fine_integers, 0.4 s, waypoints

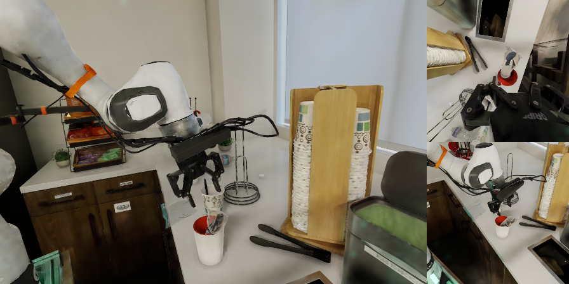R 435 -105 212, 21 -15 -97, -97 9 -23, 76. Camera 161 -549 503, 55 79 -27, 81 -58 -7
43515,-10511,21187,-20435,22753,-3960,7550

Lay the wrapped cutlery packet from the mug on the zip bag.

42333,-12492,21354,-21159,22701,-4873,7592
